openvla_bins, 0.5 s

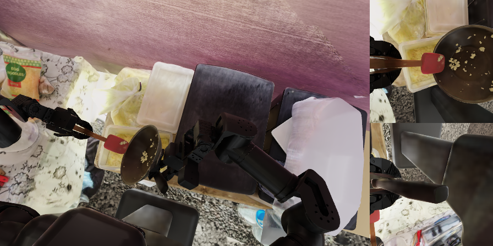R -96 175 740, -62 59 51, -78 -49 -39, 22. L -373 36 864, 38 37 85, -37 90 -23, 18. Camera 1134, 0 -25 -97

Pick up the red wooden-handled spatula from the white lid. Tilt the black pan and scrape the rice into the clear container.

128 129 128 128 128 128 0 128 128 128 128 128 128 0
